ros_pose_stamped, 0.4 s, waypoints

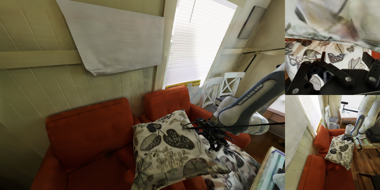R 340 159 -9, 2 27 -96, 98 -18 -4, 87. Camera 256 663 548, 73 -45 -52, -50 -86 3
pose: {position: {x: 0.3397, y: 0.1590, z: -0.0092}, orientation: {x: -0.764, y: -0.631, z: -0.092, w: 0.099}}
gripper: {position: 0.0874}

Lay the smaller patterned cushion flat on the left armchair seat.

pose: {position: {x: 0.3414, y: 0.1618, z: -0.0102}, orientation: {x: -0.759, y: -0.636, z: -0.101, w: 0.097}}
gripper: {position: 0.0877}
